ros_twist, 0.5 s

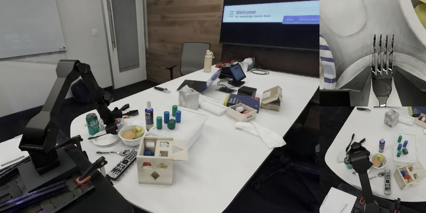R 384 217 33, 27 -13 -95, -41 -91 1, 21. Camera -63 -586 617, 64 63 -44, 70 -72 -1

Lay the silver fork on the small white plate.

twist: {linear: {x: -0.001, y: 0.000, z: -0.007}, angular: {x: 0.01, y: 0.00, z: -0.02}}
gripper: {position: 0.038}
